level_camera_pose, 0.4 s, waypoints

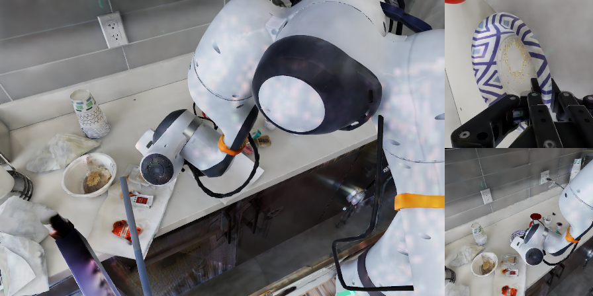R -151 720 580, -5 69 72, 6 72 -69, 14. Camera 747, 0 78 63, 100 0 0
R462680395495569572506572431014

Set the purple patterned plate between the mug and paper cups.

R462680395495570572505572431015
